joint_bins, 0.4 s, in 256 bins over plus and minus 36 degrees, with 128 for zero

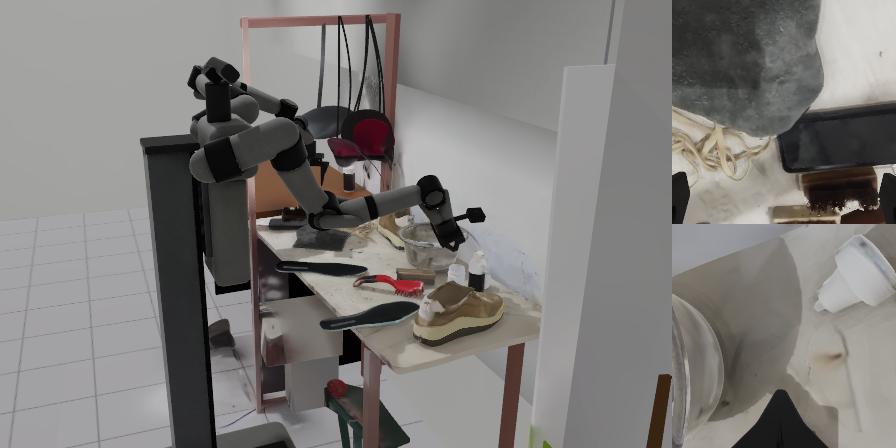R joints -18 -23 18 -87 1 79 2, 610 -112 117, 50 25 -83, -15 -92 -36, 0. L joints -23 104 -27 -116 -7 -23 -64, 357 405 200, 0 0 -100, -87 49 0, 89. Camera -363 -1632 837, 35 87 -34, 93 -37 0

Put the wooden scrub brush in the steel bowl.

122 128 133 139 128 127 126 0 128 128 128 128 128 128 128 253
